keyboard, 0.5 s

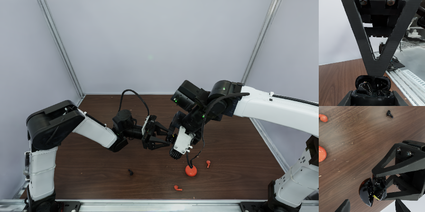R 62 439 356, -37 90 23, -85 -43 31, 57. L 31 475 373, 95 -6 -30, -30 6 -95, 50. Camera 655, 0 64 77, 100 1 0

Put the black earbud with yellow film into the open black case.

R> q1 L> f1 x11
